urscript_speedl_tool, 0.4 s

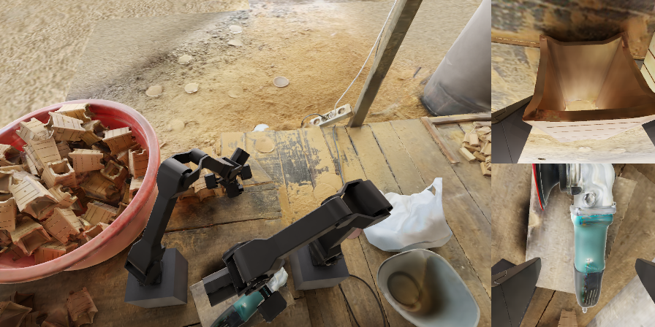R 3 747 117, 1 100 0, 61 -1 -79, 86. L -97 940 571, -11 88 46, -96 3 -27, 86. Camera 1009, -2 83 56, 100 2 0

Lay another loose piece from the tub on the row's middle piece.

speedl(in_tool([0.000, 0.000, 0.000, 0.00, 0.00, 0.00]), a=5) # right
rq_move(0) # right
speedl(in_tool([-0.002, 0.007, -0.133, 0.00, 0.02, -0.01]), a=5) # left
rq_move(0) # left
